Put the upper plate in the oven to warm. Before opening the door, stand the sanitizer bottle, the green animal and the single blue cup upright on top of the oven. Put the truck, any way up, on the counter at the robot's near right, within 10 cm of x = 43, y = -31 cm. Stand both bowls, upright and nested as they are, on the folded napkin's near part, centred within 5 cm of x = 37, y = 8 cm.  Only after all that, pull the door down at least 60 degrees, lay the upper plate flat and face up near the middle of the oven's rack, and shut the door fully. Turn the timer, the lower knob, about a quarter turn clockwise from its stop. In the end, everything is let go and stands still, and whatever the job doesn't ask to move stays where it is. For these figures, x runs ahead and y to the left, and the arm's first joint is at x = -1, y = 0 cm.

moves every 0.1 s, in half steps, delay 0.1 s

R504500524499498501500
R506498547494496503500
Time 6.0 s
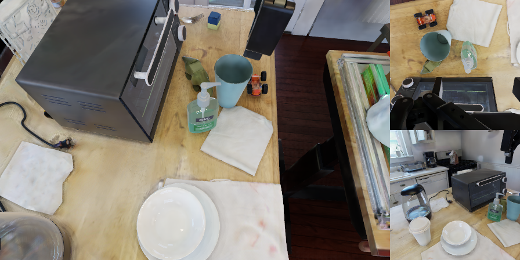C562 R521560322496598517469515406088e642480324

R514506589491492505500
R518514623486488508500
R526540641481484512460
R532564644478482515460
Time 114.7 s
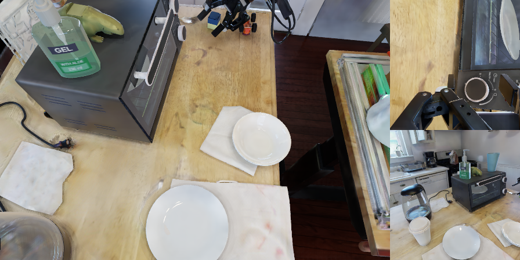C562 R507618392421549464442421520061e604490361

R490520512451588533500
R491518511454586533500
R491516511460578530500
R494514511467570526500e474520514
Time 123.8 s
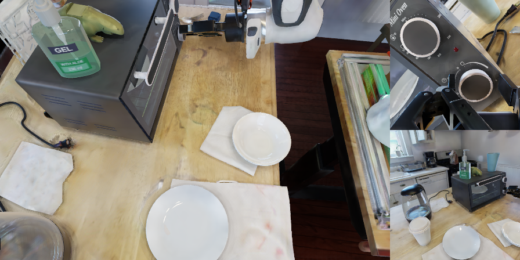C562 R492624398403519516525572565059e601503379

R500500494
R499500496
R524496491
R548492487
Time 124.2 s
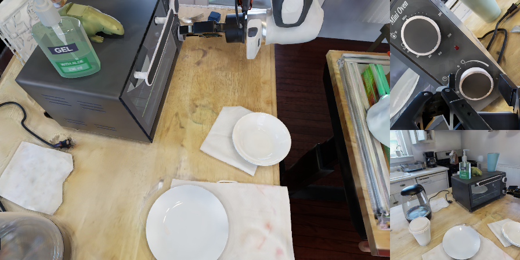C562 R492624397403519515524572565059e602502379

R587468481
R618442481
R616404489
R604374490
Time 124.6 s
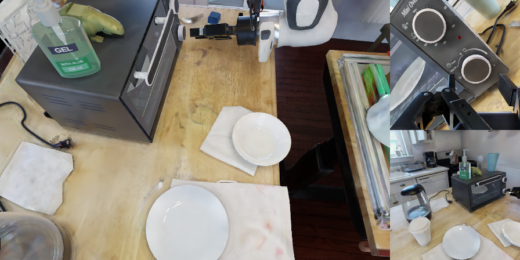C562 R501623394403519515524572565059e605498375

R575374489
R555386486
R537422487
R528458492
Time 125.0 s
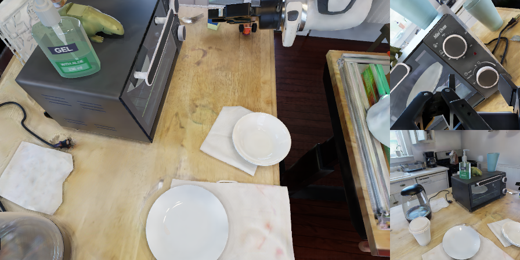C562 R511606393403517515523572566059e613486358

R518484499
R511498503497502494500
R507502504496502496500
R503502506
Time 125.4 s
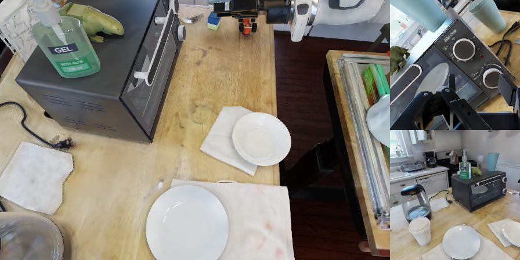C562 R513604392403517515523571566059e615483351

R503498506
R501496507
R500496506
R498496504
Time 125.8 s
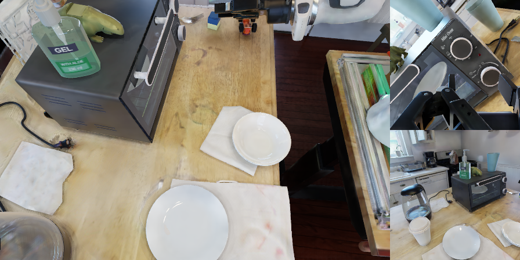C562 R514604392403519516525572565059e615483350

hold
hold
hold
hold
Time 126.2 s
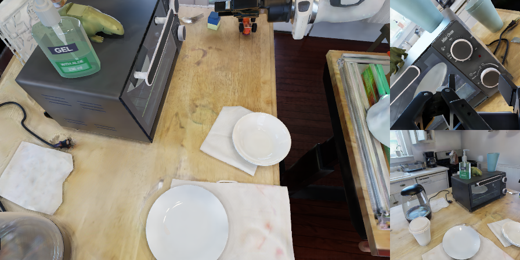C562 R514603392403519516525572565059e615483350

hold
hold
hold
hold
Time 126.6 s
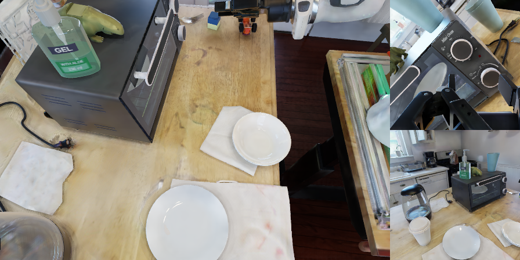C562 R514603392403519516525572565059e615483350

hold
hold
hold
hold
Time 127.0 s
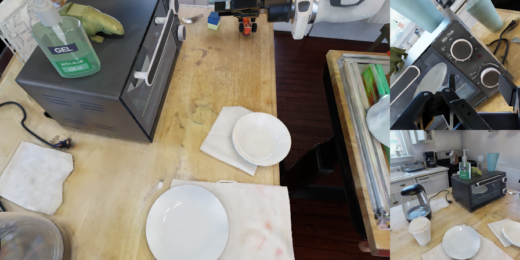C562 R514603392403519516525572565059e615483350

hold
hold
hold
hold
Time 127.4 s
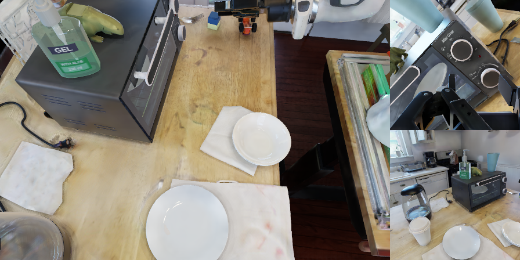C562 R514603392403519516525572565059e615483350

done
